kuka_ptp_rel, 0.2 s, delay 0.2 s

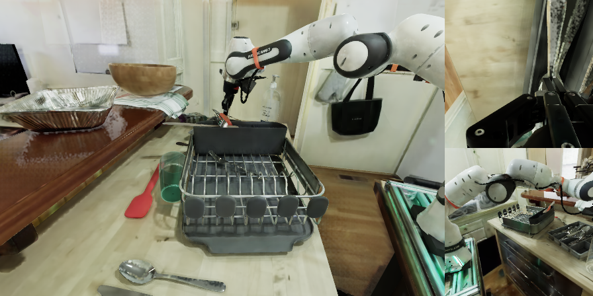R joints -24 64 3 -45 -5 122 -28, 787 -338 82, 19 -12 -97, -9 99 -14, 6. Camera 387 614 397, 36 -82 -44, -91 -41 3

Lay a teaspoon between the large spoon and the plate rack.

PTP_REL {A1 0.04, A2 0.14, A3 -0.01, A4 0.28, A5 0.02, A6 -0.21, A7 0.00}
GRIP(0.0)
